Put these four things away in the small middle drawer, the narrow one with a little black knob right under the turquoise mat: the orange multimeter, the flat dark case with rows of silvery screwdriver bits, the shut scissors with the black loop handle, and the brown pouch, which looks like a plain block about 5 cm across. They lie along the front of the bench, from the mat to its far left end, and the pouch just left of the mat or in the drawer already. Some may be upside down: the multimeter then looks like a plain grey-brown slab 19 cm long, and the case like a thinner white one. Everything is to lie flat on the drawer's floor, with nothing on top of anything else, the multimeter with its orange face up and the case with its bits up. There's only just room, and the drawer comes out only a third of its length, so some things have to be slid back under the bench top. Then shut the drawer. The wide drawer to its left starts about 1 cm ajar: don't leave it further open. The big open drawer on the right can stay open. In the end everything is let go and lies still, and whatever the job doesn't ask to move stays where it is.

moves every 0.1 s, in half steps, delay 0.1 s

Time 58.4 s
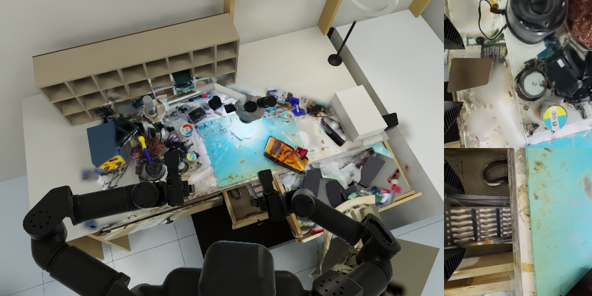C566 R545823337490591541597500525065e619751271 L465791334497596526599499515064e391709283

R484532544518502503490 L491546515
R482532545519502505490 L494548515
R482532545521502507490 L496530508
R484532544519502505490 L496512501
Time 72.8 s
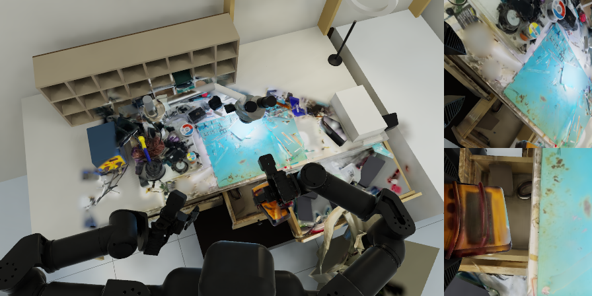C566 R548796327494599510594502535085e620726285 L476776317533574558587501450051e378716254

R495504494498504497490e496480508 L506498501
R494506492498504497490e497474510 L503498500
R496502495498504497490
R495504494498504497490
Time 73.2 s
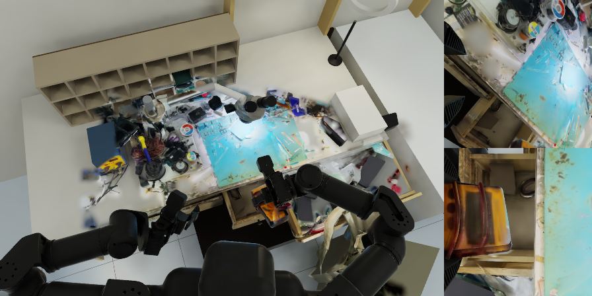C566 R548798325497600507595501532085e619724286 L476776317533574558587500450051e378716254

hold
R497496500e500484503
R498496501e500484503
R500494503
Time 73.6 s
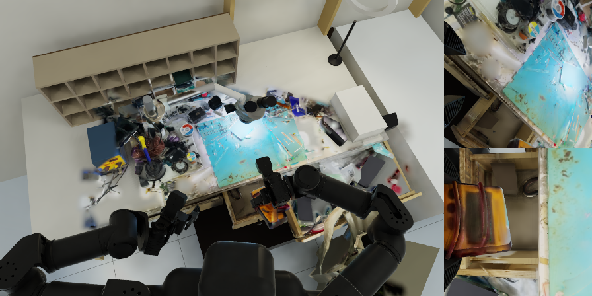C566 R547798324498600506595500531085e619723287 L476776317533574558587500450051e378716254

R498496501
R498494504
R500496503
hold
hold
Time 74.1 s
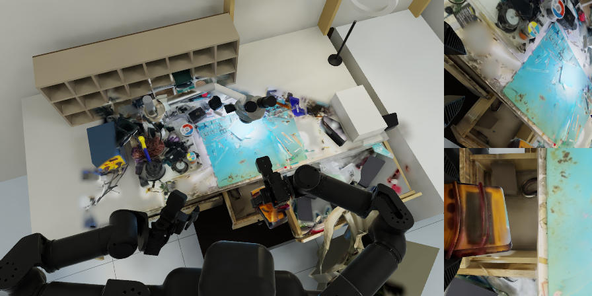C566 R547798324498600507595500531085e618722287 L476776317533574558587500450051e378716254

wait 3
R495524517
R491548533
R496568521
R501574504
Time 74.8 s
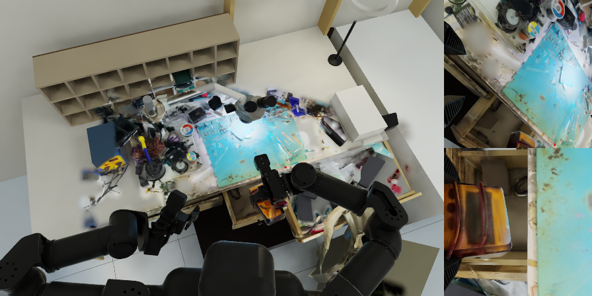C566 R546805329498600508595500531085e616725289 L476776317533574558587500450051e378716254

R498574507
R492570519
R491562533
R490558542497502500490
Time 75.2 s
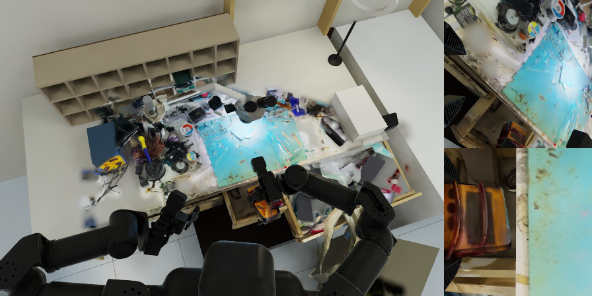C566 R544819333497600507595500531085e610731292 L476776317533574558587500450051e378716254

R489552547
R491548546502502499490
R491532537508502501490
R491520530512502503490
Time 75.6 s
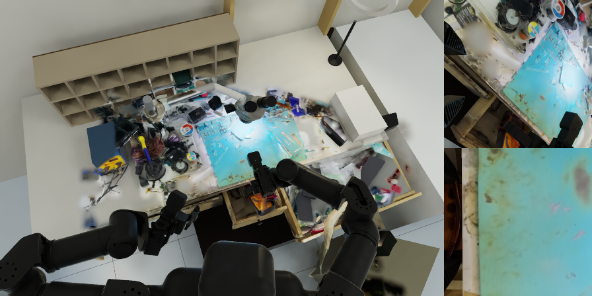C566 R542827343497599510595500530085e604734295 L476776317533574558587500450051e378716254

R492514525517500505490
R491514520518500506490
R491516515519500508490
R490518513522500508490
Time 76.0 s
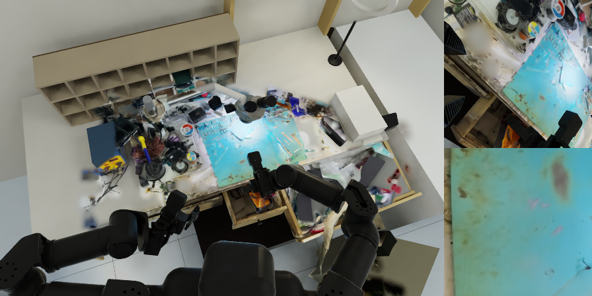C566 R541830349493597523596500530085e606737293 L476776317533574558587500450051e378716254

R493520511522500508490e521532468
R492518509522500508490e519534469
R494512502514500504490
R492510499512500506490
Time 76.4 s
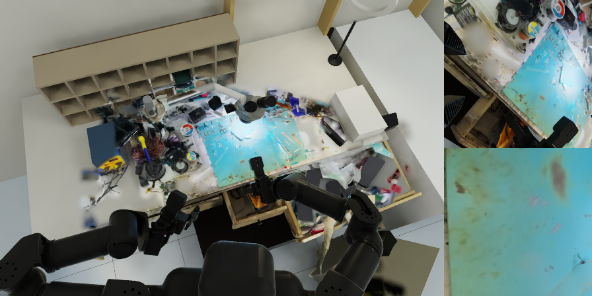C566 R540833351489592537596500529085e610742288 L476776317533574558587500450051e378716254

R493510508517500505490
R497514502514500504490
R494512499511498504490
R497512500518500506490
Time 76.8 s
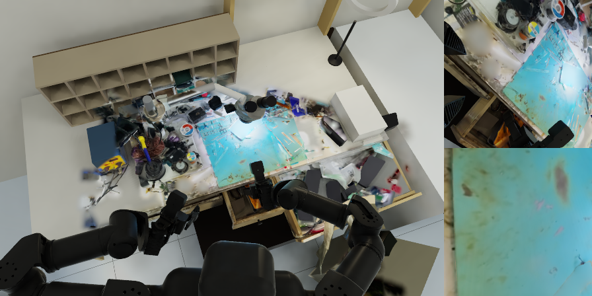C566 R539834353486587547596500529085e612745284 L476776317533574558587500450051e378716254

R498514497523500507490
R498518488522500508490
R497512490511498504490
R498508491
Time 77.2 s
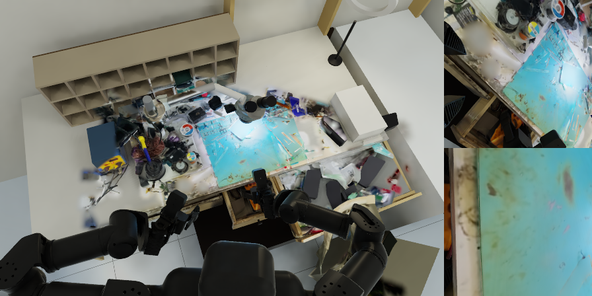C566 R539836353482579559596500529085e614748280 L476776317533574558587500450051e378716254

hold
hold
hold
hold
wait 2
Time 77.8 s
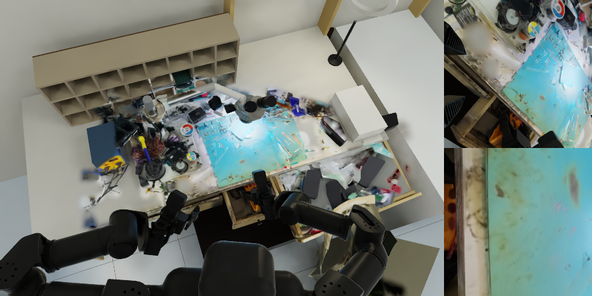C566 R539836353482579559596500530085e614748279 L476776317533574558587500450051e378716254

hold
R499500498500500500514
R500500500500500500505
hold
hold
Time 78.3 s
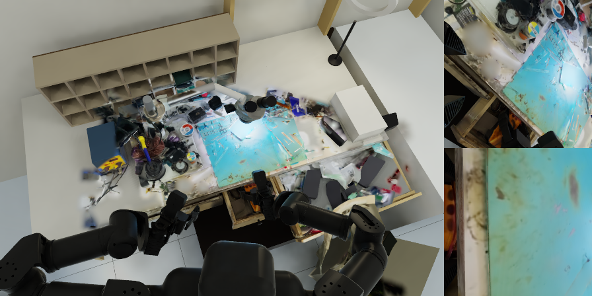C566 R538836353482579559595500530090e614748279 L476776317533574558587500450051e378716254

hold
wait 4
R506478482
R508456465
R511432453
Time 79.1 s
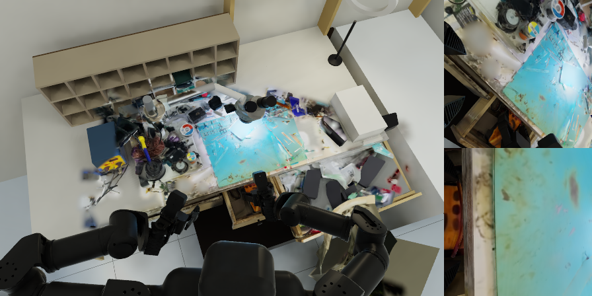C566 R540833349483579559596499529090e618746277 L476776317533574558587500450051e378716254

R512418447
R515416439504498502500
R516420433507494505500
R519442434511490507500e552472428
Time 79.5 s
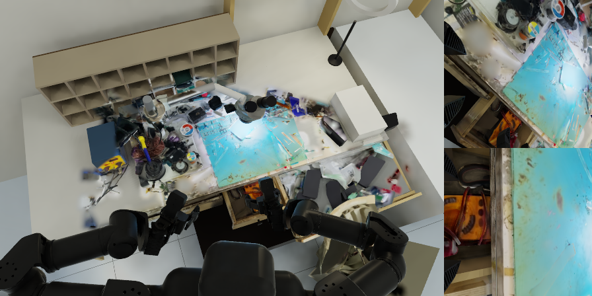C566 R543817337481578560595500531089e627739268 L476776317533574558587500450051e378716254

R521460437515488506500e546474420
R522474431512488506500
R523496433513486507500
R525518432516486508500
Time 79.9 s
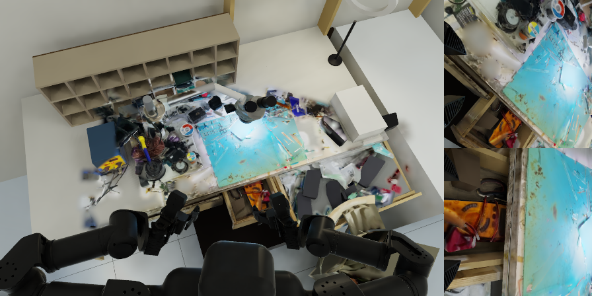C566 R548810327471568567592500540089e635733254 L476776317533574558587500450051e378716254

R525532432512488506500
R515524455504492505500
R514528473501496502500
R512530483504496502500
